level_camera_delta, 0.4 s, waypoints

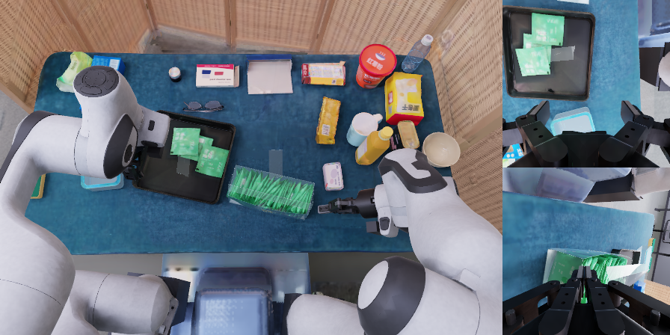R 222 1010 228, -77 64 3, -64 -77 -3, 2. L -245 843 317, -3 100 -2, -13 -2 -99, 85. Camera 1143, 2 94 33, 100 -2 0

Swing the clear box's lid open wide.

R497514497495509504499
